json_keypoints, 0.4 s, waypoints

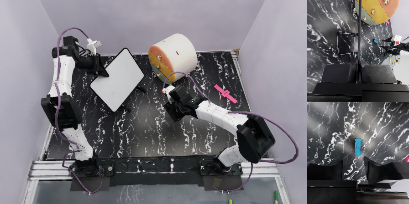R 261 -108 84, 46 24 -86, 61 -78 11, 54. L 410 245 229, 36 -69 -63, -44 -72 54, 4. Camera -187 11 955, 51 0 -86, -1 -100 -1
{"right": {"points": [206.2, -135.8, 186.7, 238.6, -78.5, 79.8, 284.2, -136.5, 88.3]}, "left": {"points": [367.7, 327.6, 305.3, 405.0, 236.2, 236.0, 415.7, 253.8, 222.9]}}

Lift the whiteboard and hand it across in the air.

{"right": {"points": [179.1, -133.2, 197.5, 236.2, -81.6, 98.3, 277.8, -138.6, 120.1]}, "left": {"points": [299.9, 300.2, 383.8, 358.0, 218.8, 316.8, 364.3, 234.5, 306.2]}}
